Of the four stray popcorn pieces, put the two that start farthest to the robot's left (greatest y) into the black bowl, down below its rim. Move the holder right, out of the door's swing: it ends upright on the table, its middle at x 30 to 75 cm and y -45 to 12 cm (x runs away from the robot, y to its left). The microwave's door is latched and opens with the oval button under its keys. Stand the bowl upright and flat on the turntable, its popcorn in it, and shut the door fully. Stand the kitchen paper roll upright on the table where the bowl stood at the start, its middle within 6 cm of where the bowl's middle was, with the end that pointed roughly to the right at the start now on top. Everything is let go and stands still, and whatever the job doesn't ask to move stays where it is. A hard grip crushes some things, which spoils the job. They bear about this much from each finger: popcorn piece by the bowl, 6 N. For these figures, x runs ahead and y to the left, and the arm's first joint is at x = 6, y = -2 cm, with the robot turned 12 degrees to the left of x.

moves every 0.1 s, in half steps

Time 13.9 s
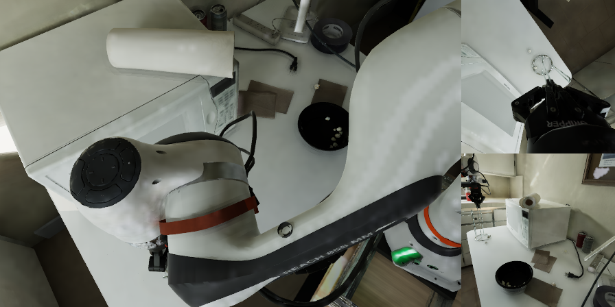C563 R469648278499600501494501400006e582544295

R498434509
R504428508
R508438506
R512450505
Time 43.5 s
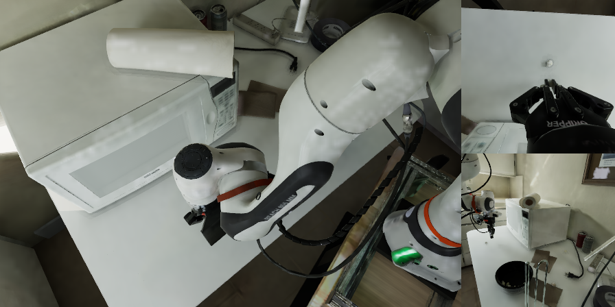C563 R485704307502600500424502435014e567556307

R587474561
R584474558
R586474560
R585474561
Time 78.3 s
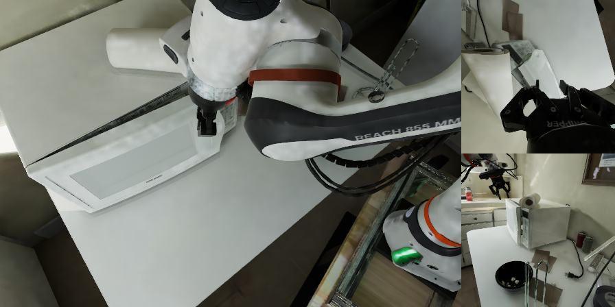C563 R483627338481595523506524403058e608536292

R442528535476452469500
R443524530475454471500
R456518515480464478500
R461516512483468480500
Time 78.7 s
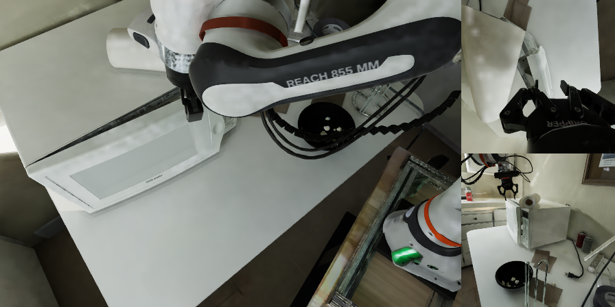C563 R475629345489599512528515405060e595539301

R469514508484472481500
R475510505483474483500
R478508505483478486500
R483506501486484488500
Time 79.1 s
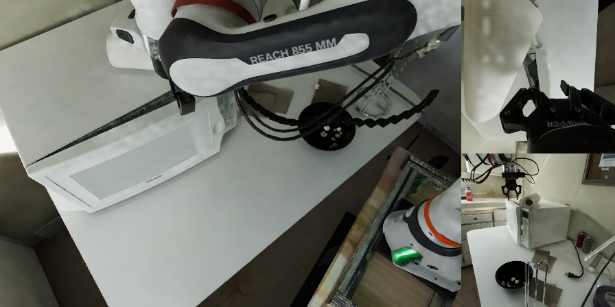C563 R471630348494600508540510409060e588542306

R487506500488486490500
R491506495488486490500
R491506495488486490500
R491506495488486490500
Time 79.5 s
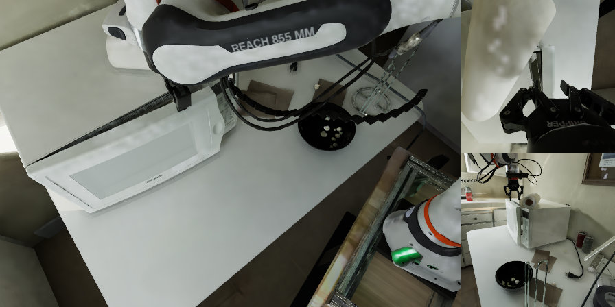C563 R469630351497600506545506411060e584545308

R491506495486488491500
R495506490488492492500
R500504487490494494500
R504504483491496495500
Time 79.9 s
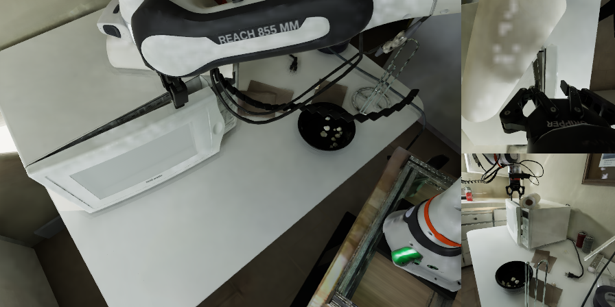C563 R467631352498600504548504413060e581547310

R506502481491496495500
R507502480491498495500
R507502480491498495500
R504502483491498498500
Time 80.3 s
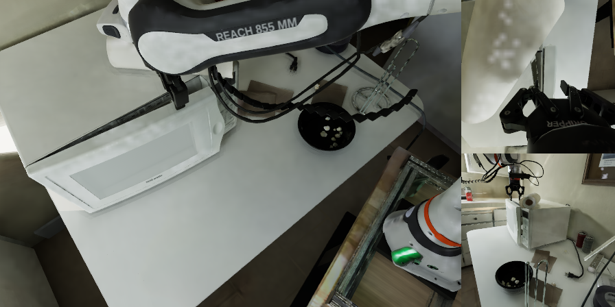C563 R468631351500600502549502413060e580547310

R503502487
R502502494
hold
hold
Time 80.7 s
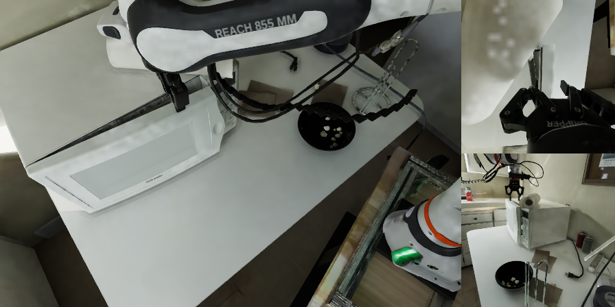C563 R468631350500600499550500413060e580547311

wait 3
R500520500
R500540500
R500552500
R500556500
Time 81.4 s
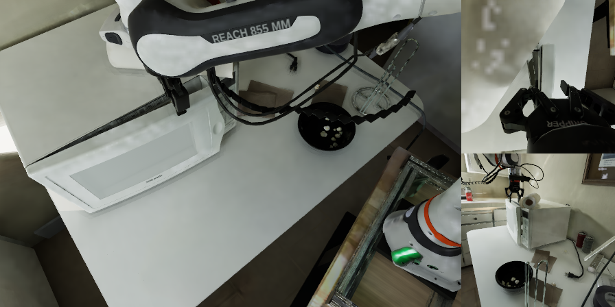C563 R468635349502600498550498413060e579548312

R500554500
R500550500
R511534481505510504500
R522520461505518504500
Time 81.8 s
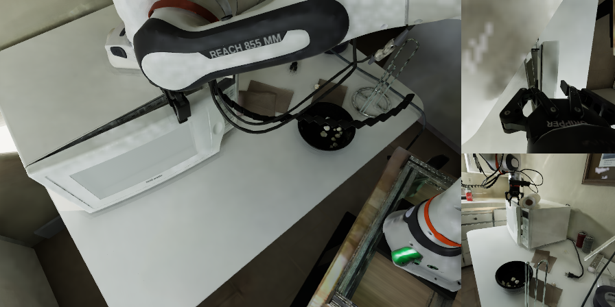C563 R468642348502600497549497413060e578549312

R532508435506528502500
R541498417507534504500
R539494429507528504500
R542494420506530505500
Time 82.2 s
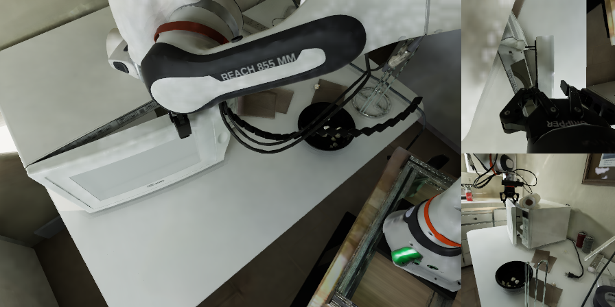C563 R471643339502600498538497408060e581546309

R541496417506534505500
R542498413506538505500
R539498405506540505500
R536498399505540504500
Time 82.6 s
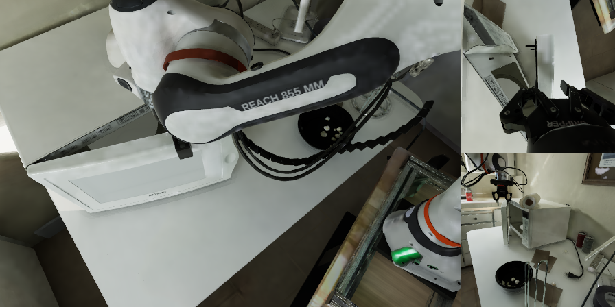C563 R474642326502600498523497403060e586543304

R532500401505540504500
R526500401506540505500
R520500405506542505500
R518500408506540505500
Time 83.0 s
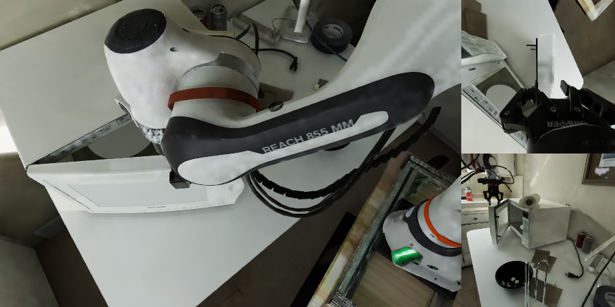C563 R476642311502600498506498400060e588541299

R512500408506540505500
R508502407506542505500
R503502410505540504500
R497502411505540504500
